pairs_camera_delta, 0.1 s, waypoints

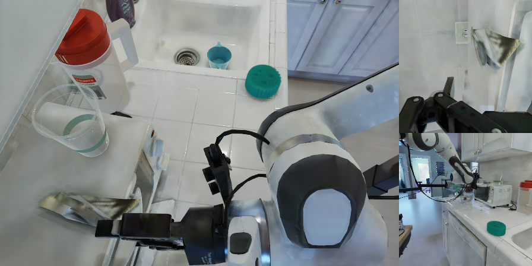R -127 147 370, -99 6 16, 16 50 85, 88. Camera 824, 0 -46 -89

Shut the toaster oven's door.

position x=-16 y=+13 z=+19 rotation rx=+0.4 ry=+1.1 rz=-1.1 grip=-1
